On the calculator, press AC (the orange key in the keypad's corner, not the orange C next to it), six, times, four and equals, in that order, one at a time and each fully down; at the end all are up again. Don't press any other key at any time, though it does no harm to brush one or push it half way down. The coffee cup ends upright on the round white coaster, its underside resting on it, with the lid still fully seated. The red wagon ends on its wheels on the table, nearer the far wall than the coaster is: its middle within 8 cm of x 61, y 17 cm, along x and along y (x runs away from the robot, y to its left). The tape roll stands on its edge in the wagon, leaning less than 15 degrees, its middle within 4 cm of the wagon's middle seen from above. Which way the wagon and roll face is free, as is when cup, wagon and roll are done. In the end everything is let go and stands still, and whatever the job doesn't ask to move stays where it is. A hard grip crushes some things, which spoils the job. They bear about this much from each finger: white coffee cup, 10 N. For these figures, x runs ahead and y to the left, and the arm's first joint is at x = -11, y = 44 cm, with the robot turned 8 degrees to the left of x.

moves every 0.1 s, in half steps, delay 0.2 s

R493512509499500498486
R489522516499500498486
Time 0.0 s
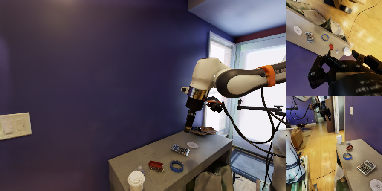C508 R557568393487597521455513411087e678499335

R475544533496498498488
R463560547496498498500
R461566556495496496500
R458572562494496494500
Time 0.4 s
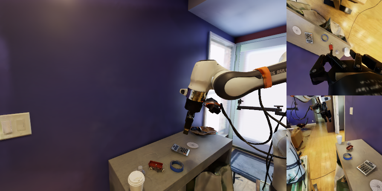C508 R555571394488597520456512411073e676497336

R455572566494494494500
R452570568497494495500
R460546554498494497500
R457544553498496497500
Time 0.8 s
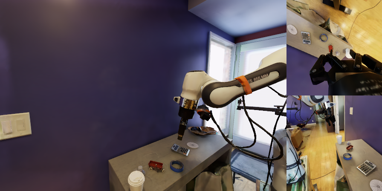C508 R550582401490598516456510411073e666494342

R455546554498494497500
R451554563497494495500
R460542554498494497500
R456548556497494495500
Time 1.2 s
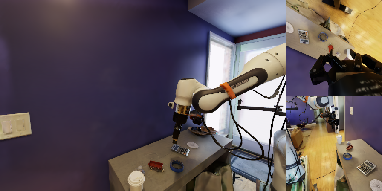C508 R546591407491599514457509410073e657492349

R453552558496494498500
R450560564495494496500
R460546554498496497500
R457550558498496497500
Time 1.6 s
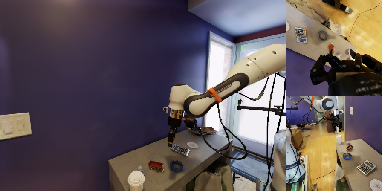C508 R541599413493599511459507409073e648492357

R453552558498494497500
R449560563498494497500
R459546552498494497500
R457552558496494498500
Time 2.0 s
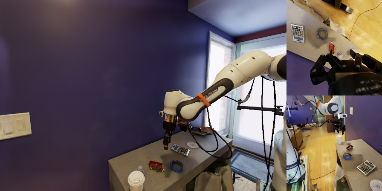C508 R537606418495600509459506409073e640494364

R454554560496494498500
R449560567496494498500
R458548555498494497500
R457552558498494497500
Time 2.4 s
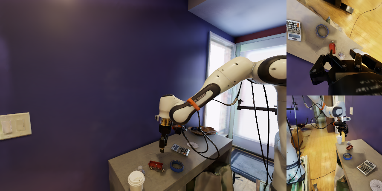C508 R532616424497600505460504408073e631497373

R454556560498494497500
R450562564498494497500
R460550554
R463550552
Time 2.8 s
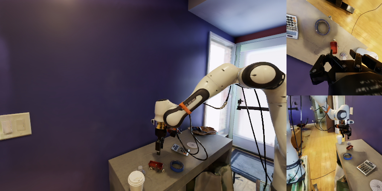C508 R527624430499600503461502408073e623502381

R467546547499494498500
R468542544
R470538541499494498500
R474534539
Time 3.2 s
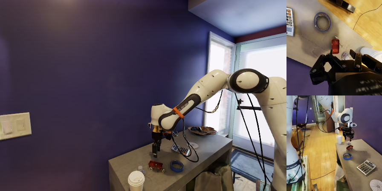C508 R523631435500600501462501407073e617507386

R478526534
R484522528
R488518523
R490516522
